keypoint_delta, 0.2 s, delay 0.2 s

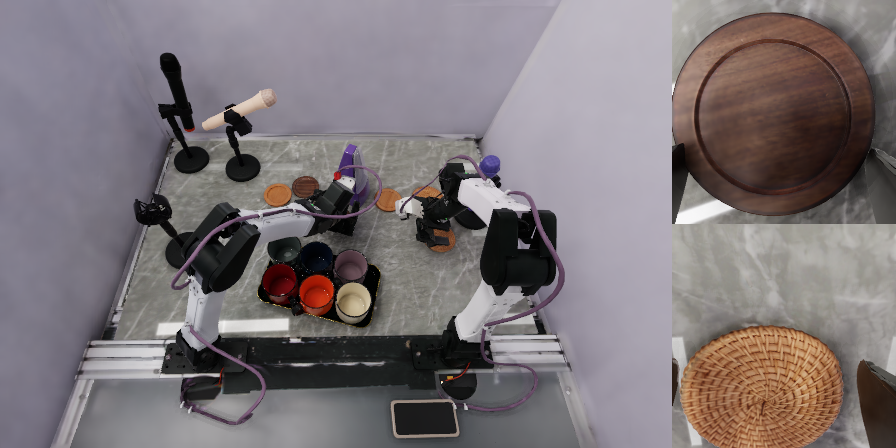R 288 809 466, -34 94 7, -2 -8 100, 88. L 17 823 505, 22 75 62, 94 0 -33, 86. Camera 858, 2 86 51, 100 -2 0

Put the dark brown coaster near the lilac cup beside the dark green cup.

R500500500500500496500500504 L471438500506487499544490508
